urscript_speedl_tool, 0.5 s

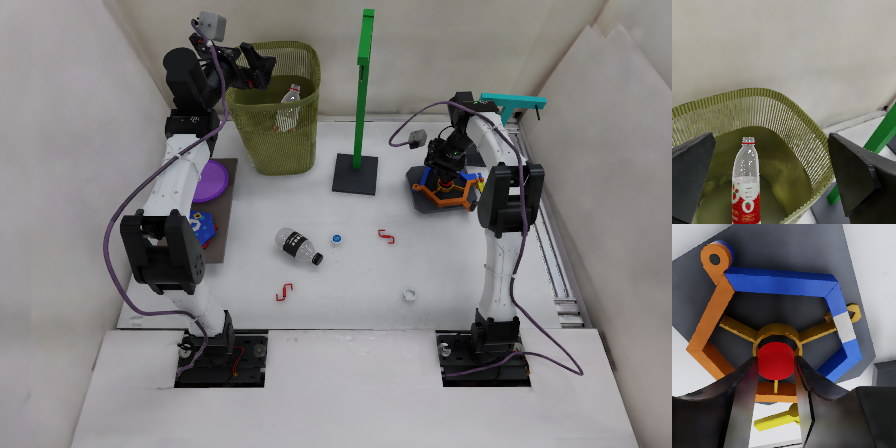R 309 867 657, -25 96 9, 29 -1 96, 30. L -177 528 722, 45 -13 89, 87 -15 -46, 89. Camera 943, 0 87 50, 100 0 0

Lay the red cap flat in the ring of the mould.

speedl(in_tool([-0.006, -0.001, 0.019, 0.01, 0.00, 0.00]), a=5) # right
rq_move(205) # right
speedl(in_tool([0.000, 0.000, 0.000, 0.00, 0.00, 0.00]), a=5) # left
rq_move(1) # left
